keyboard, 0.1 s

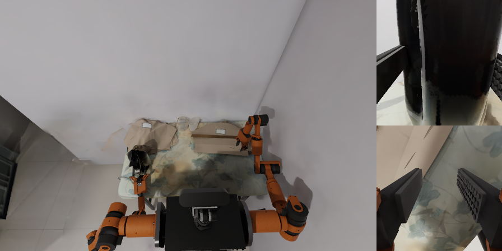R 331 1164 608, 0 100 0, 43 0 -90, 41. L -395 1246 510, -15 -26 95, 99 1 16, 70. Camera 1338, -2 82 57, 100 3 0

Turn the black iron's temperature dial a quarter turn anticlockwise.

R> z2 L> d1 r3 z2
